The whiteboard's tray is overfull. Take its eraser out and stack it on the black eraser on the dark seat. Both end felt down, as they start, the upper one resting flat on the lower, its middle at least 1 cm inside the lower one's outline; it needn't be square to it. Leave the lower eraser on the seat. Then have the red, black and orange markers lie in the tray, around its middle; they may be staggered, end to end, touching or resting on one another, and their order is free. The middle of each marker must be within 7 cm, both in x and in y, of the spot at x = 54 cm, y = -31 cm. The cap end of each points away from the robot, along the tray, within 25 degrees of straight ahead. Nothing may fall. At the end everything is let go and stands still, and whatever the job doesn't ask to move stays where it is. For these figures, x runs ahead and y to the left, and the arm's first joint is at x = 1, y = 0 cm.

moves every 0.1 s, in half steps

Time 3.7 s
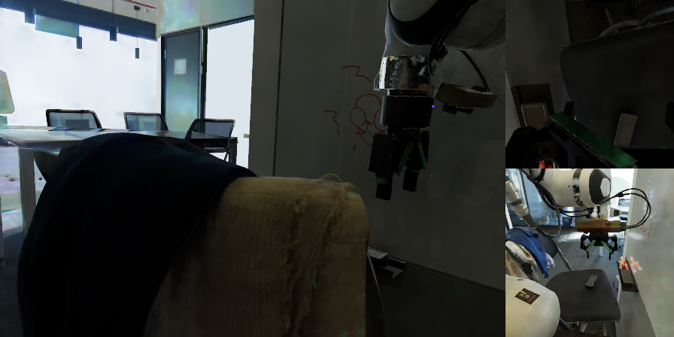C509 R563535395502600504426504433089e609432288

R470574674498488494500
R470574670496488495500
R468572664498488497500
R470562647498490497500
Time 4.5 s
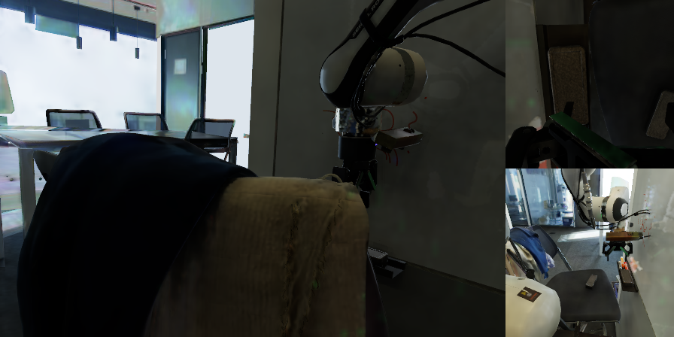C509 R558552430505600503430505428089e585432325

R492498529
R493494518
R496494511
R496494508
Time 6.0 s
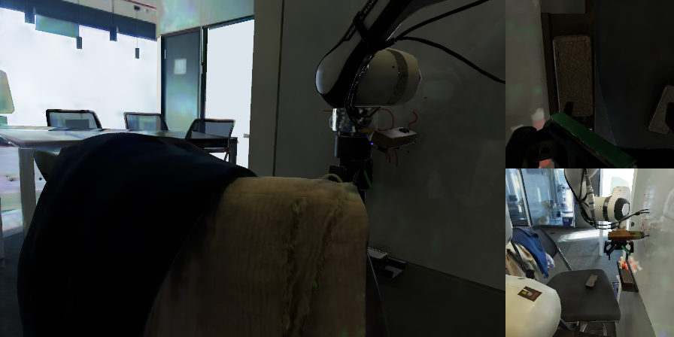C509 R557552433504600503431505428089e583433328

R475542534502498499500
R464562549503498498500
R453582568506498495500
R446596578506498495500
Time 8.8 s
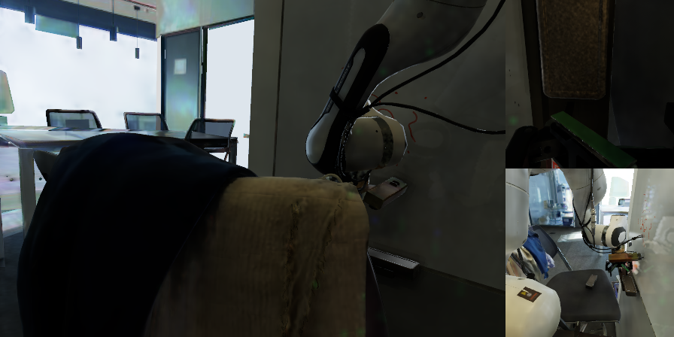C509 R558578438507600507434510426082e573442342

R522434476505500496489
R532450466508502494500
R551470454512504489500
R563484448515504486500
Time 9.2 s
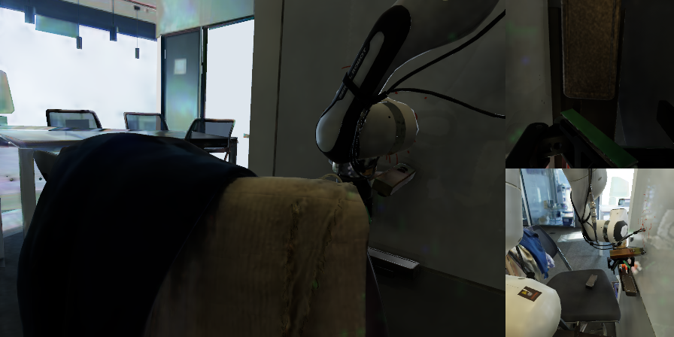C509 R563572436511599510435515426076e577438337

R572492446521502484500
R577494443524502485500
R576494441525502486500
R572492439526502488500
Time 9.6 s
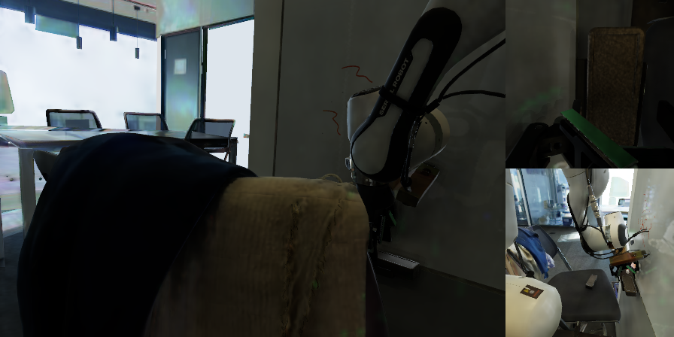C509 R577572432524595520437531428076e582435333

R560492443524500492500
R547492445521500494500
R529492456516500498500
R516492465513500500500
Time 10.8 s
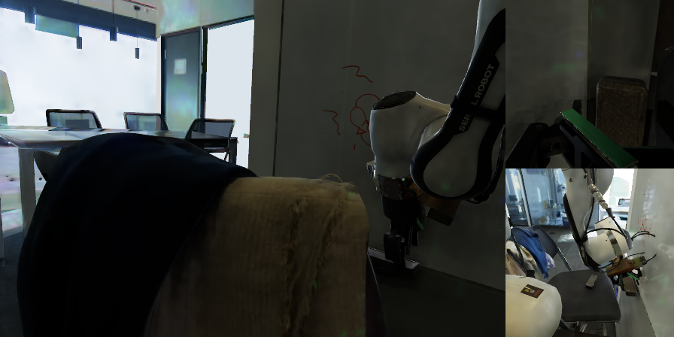C509 R587572425529591531440542432076e589432327

R498496494
hold
hold
R502502503
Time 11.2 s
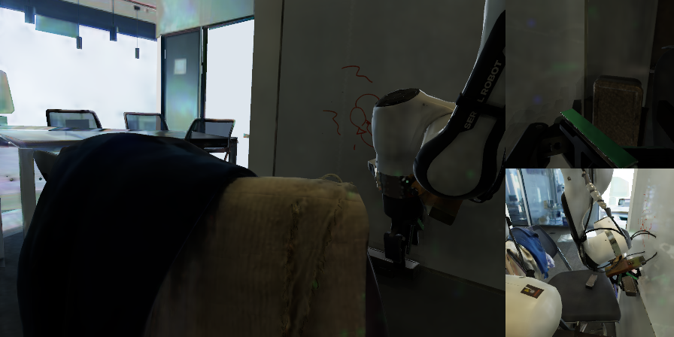C509 R586571424528591531439542433076e590432325

R502502503
R502502503
R501502502
R500502503
R500502503
R500502503
R500502503
R501508504
R501514504
R505528506
R508540507
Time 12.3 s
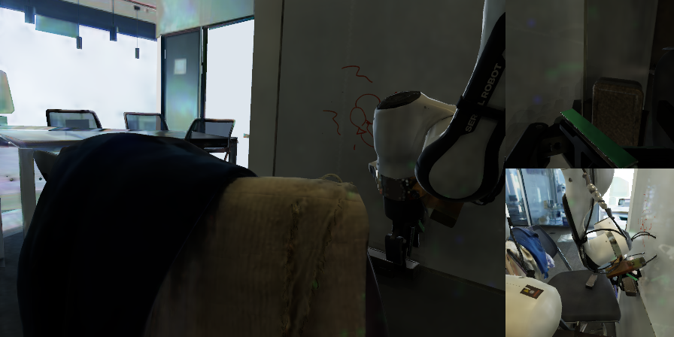C509 R587573424528591531440542432076e589432327

R510548507
R510550510
R510542513
R509534516
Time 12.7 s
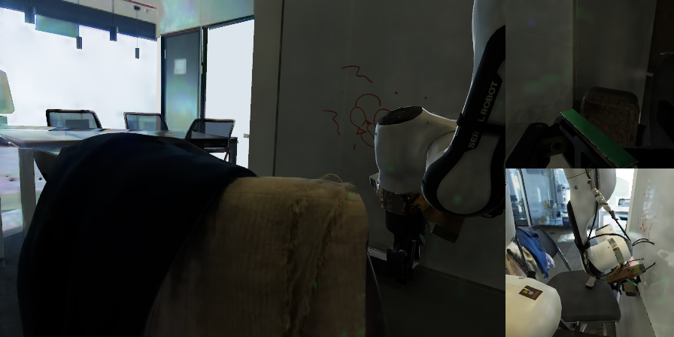C509 R588579423528591530440541431076e586434332

R508520514
R506510515
R505504514
R504500512
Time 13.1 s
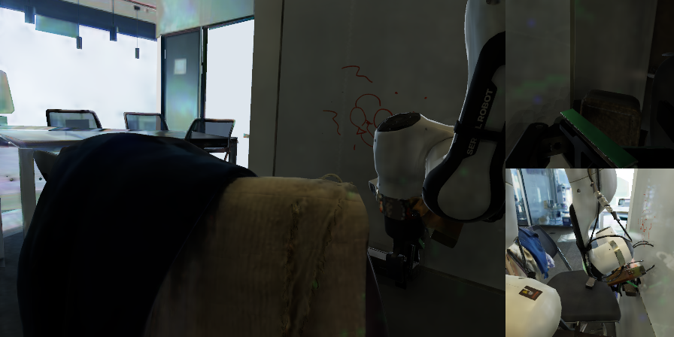C509 R588581424528591530440541431076e584435334

R504500509
R504500509
R503500508
R502500506
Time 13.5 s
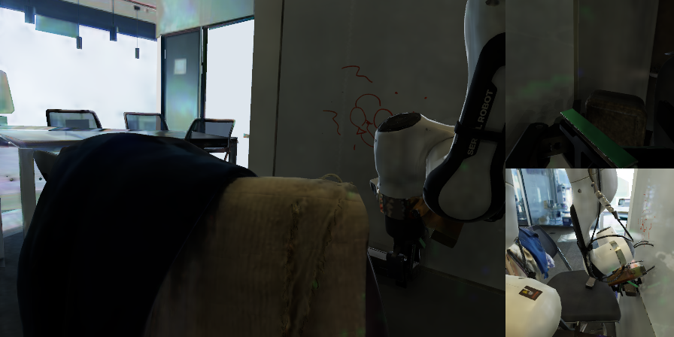C509 R589581425528591531440542432076e584436334

hold
hold
hold
hold
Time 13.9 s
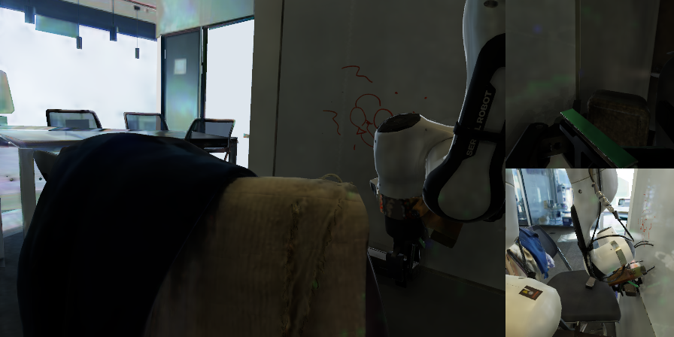C509 R589581425528591531439542433076e583436335

R499500498500500500460
R499498498500500500460
R502500499500500500460
R502500499500500500460
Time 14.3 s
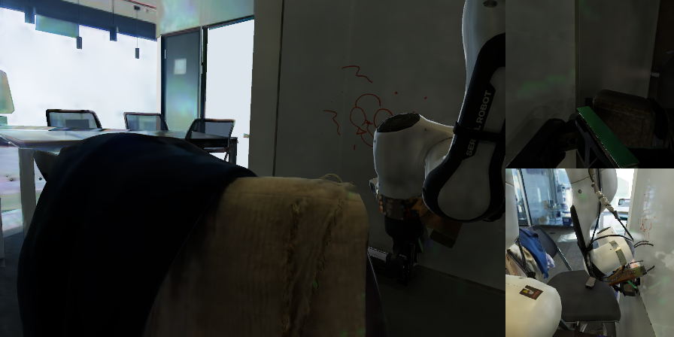C509 R589581425529591531439542433054e583436335

R500500497500500500460
R500500497500500500460
R500500497500500500460
R500500497500500500460
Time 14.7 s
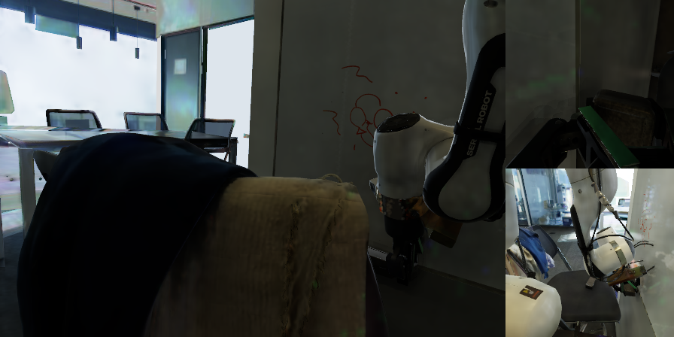C509 R589581425529591531440542433053e583436334

R499490496
R499478496
R498458494
R497438492
R486432488
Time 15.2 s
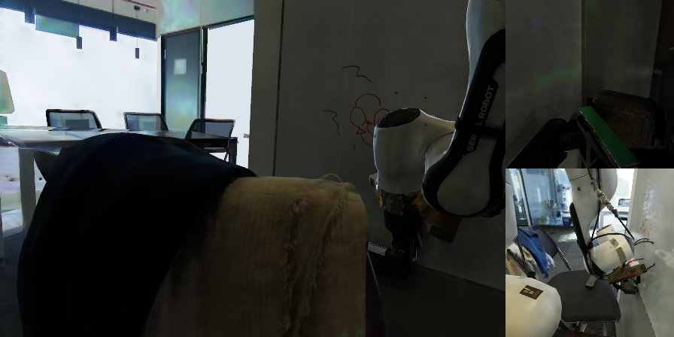C509 R588577426528590533439543433053e585435332

R477434482
R448452474496494501490
R427470469494490499490
R398484467494486499490
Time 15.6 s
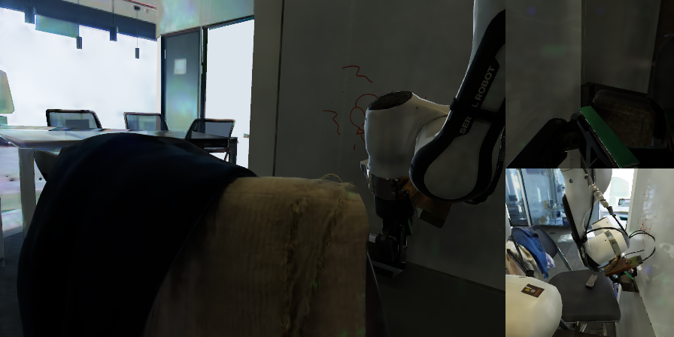C509 R580571426526590534441543432053e587433327

R378492467493486498490
R356500468493484498490
R344506472493484498490
R339524478496484498490
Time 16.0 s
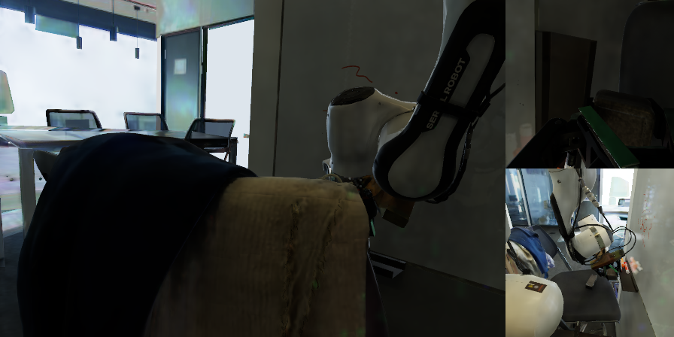C509 R558572421521591535448541425053e582433326

R335544483496484495490
R343564487496486495490
R348576491496486495490
R368578497496488495490
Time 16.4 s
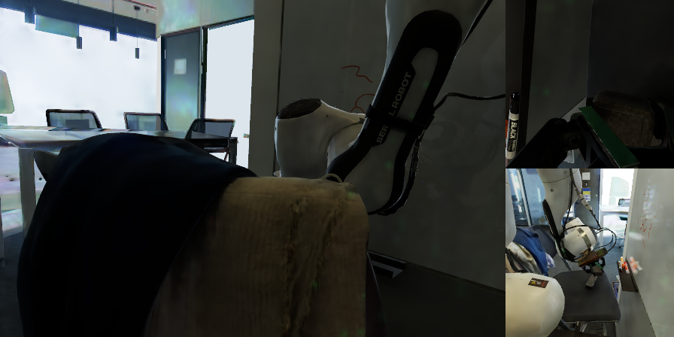C509 R534579417519591537456541420053e571437330

R383576500498490497490
R413560500499494498490
R436544501497496500490
R461526502
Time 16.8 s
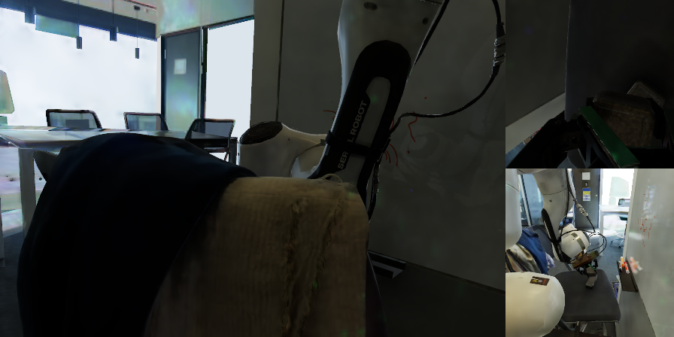C509 R522588416519591537461542418052e560443335

R478512504
R488504501
R492502499
R493502498
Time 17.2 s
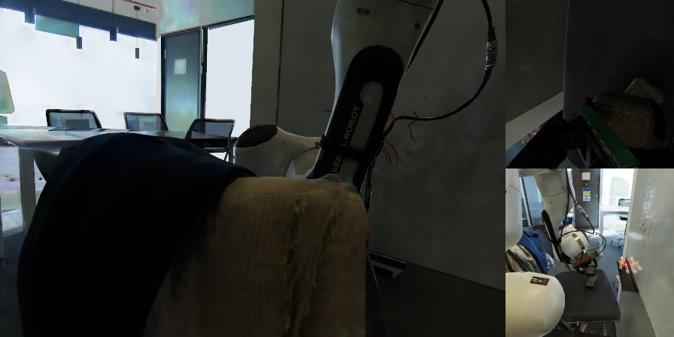C509 R520588417519591538461542418053e559444335

R493502498
R493502498
R494502499
hold
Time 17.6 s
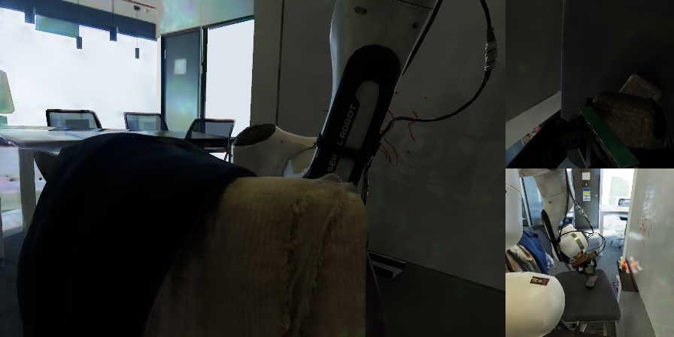C509 R519589416518591537459541418053e559444335

hold
R504500502
R504500502
hold
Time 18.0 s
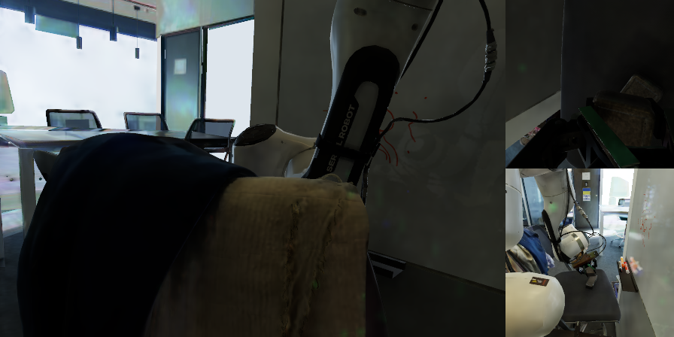C509 R520589417518592536460540418053e559444336

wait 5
R503514500
R504528502
R507556500
R510578500
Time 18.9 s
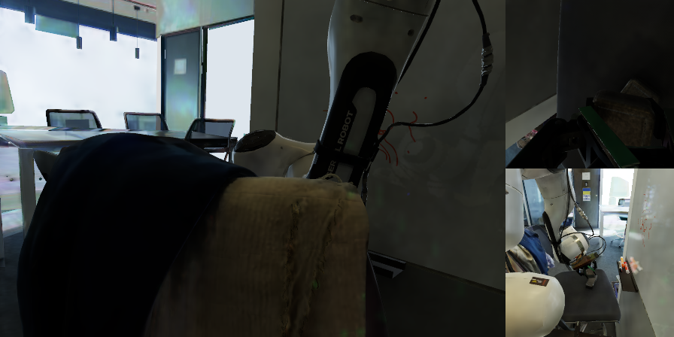C509 R520593416519592535460540417053e557446337

R511596502
R514602505
R509586506
R503566508
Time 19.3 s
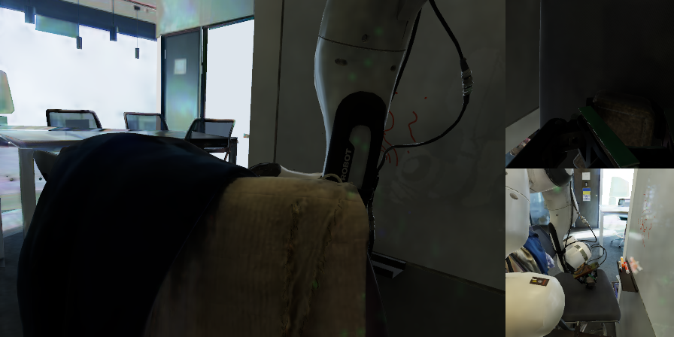C509 R523606415519592534460539417053e551453342

R498540507507500502490
R493522508507500502490
R494508505507500502490
R494502502
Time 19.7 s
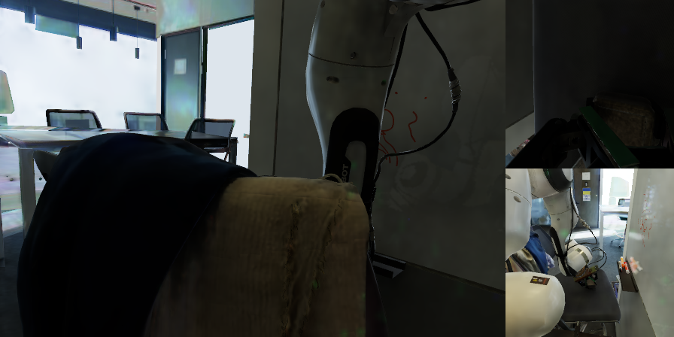C509 R523610415519592535460539417052e547457343

R496502501504500502537
R497502500504500502537
R498500501504500502537
R500500500503500500529
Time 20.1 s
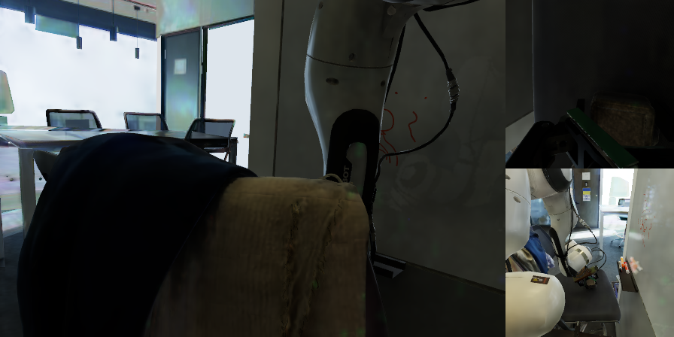C509 R523610415518592536460540418074e547457343

R500500500503500500519
R500498500501500502510
hold
hold
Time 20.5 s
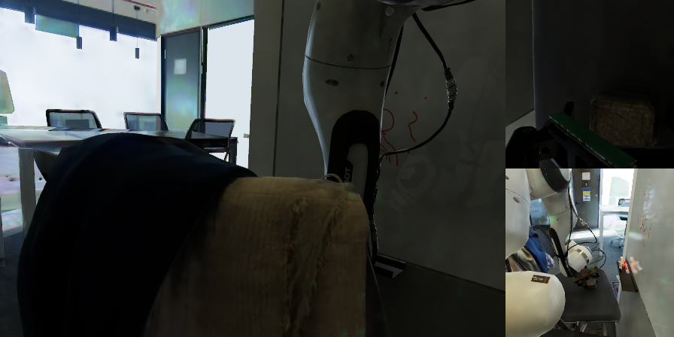C509 R522610416518591537460541418089e546457343

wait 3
R500482490
R498466481
R495424474
R491386464
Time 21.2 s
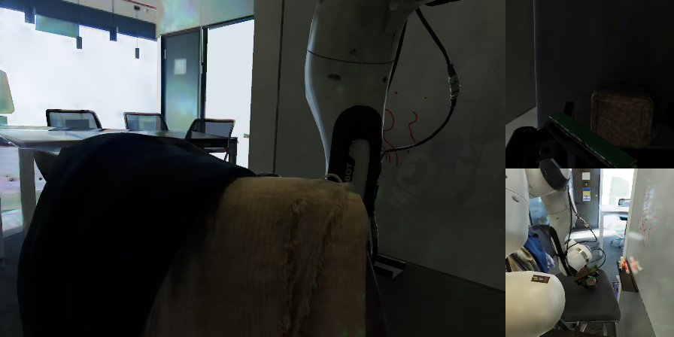C509 R521607415516591537459541418089e548455341

R496358475
R505342486498502494500
R513344520496506495500
R519350548495508494500
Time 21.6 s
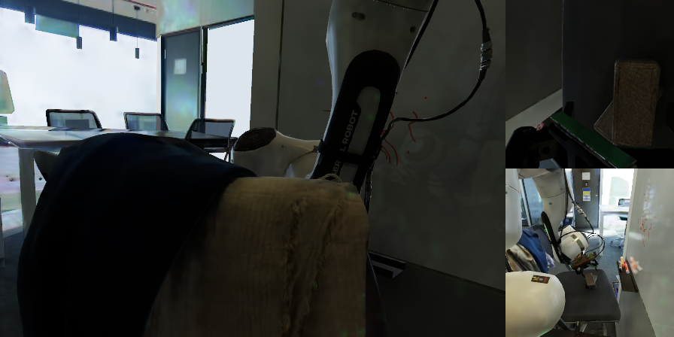C509 R518587418517591539457542420089e558444335

R519370586495512494500
R516388615495514494500
R511424639495516494500
R507454652495518494500
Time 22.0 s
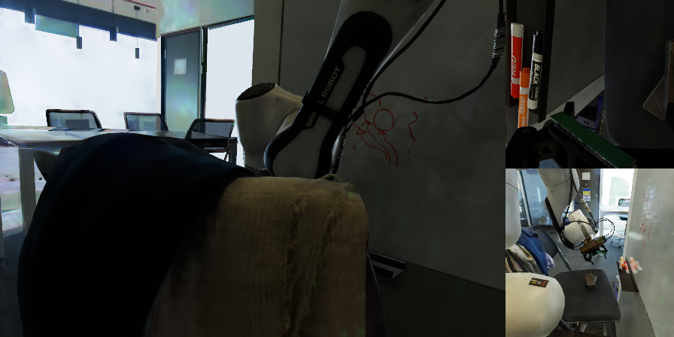C509 R521569436521590539451544424089e563442335

R504486662495518494462
R500510667495518494462
R495526664495518494464
R492534656494516495474
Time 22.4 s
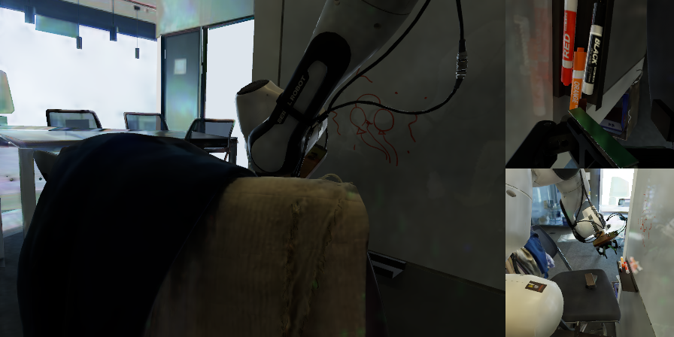C509 R524566460526589538444546431062e559451346

R487536637494514495484
R487536620492512496494
R489526583492510496500
R491516552492506499500
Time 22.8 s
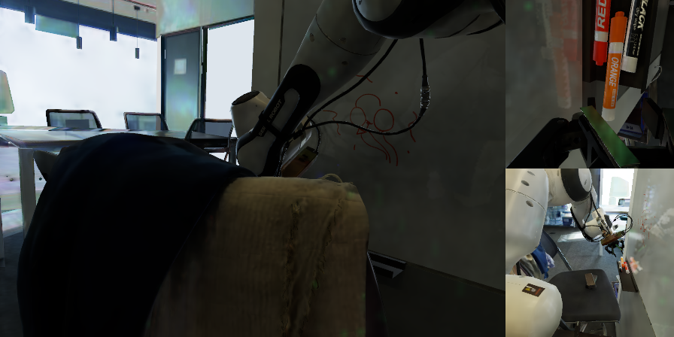C509 R524569477530587538441548435050e554463356

R491510524490504500500
R492506506488502501500
R492506496488500501500
R494506492488500501500
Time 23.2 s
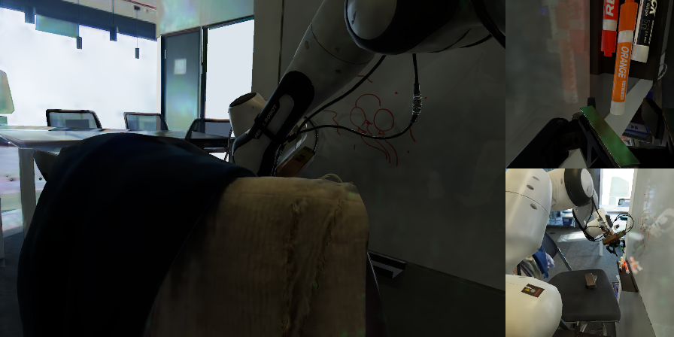C509 R524569480531587538441549436050e553466358

R496508491488500501500
R496508491488500501500
R495508494491500502500
R498506497494500502500
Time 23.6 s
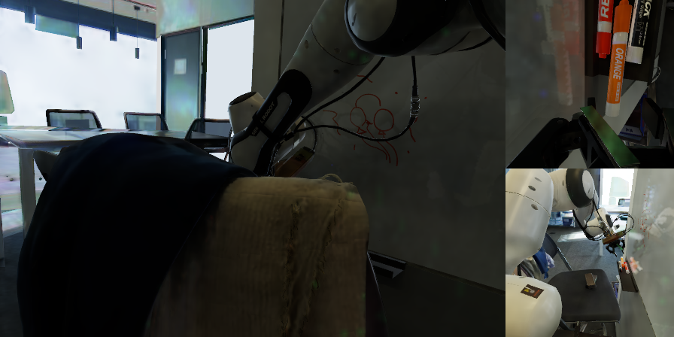C509 R523570479531589534440546434050e553467359

R499504498
hold
hold
hold
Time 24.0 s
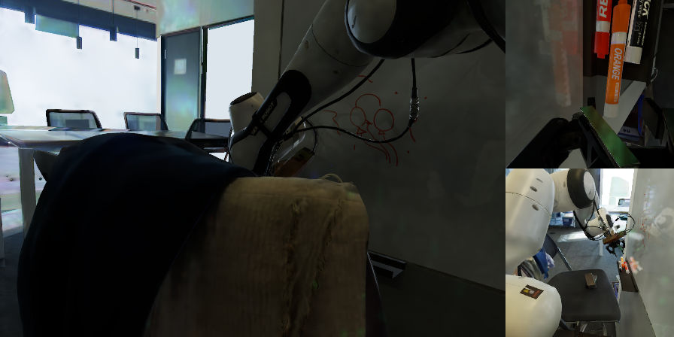C509 R523571479530589533440545434050e554467359

hold
R499508506
R498518514
R502532523502504499500
R506544531502506499500
R508550534503508498500
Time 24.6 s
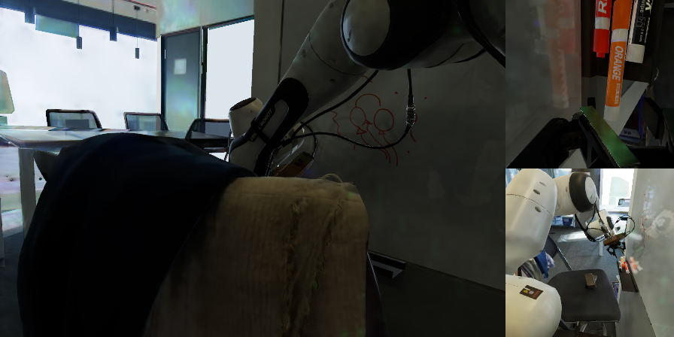C509 R524575481531589533439545434050e553471361

R508552534503508498500
R506538525503508498500
R506524518504508499500
R503508510504508499500
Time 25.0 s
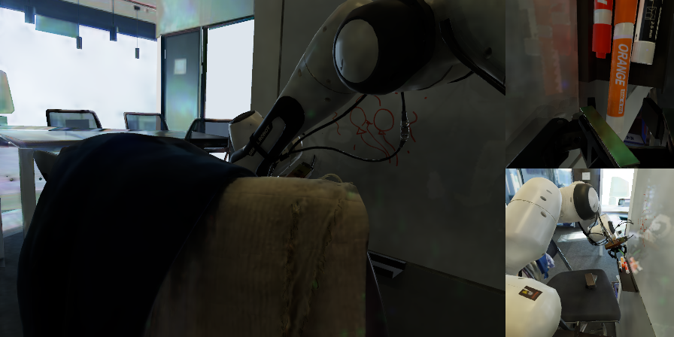C509 R525581484532589532439545435050e552477364

R502498506504506499500
R501494504504506499500
R502494503504506499500
R502496503504506499500
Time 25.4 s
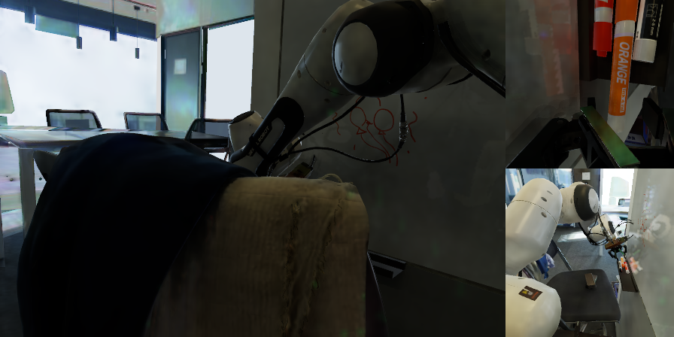C509 R525581484533589532438546436050e552477365

R502498503504504499500
hold
hold
hold
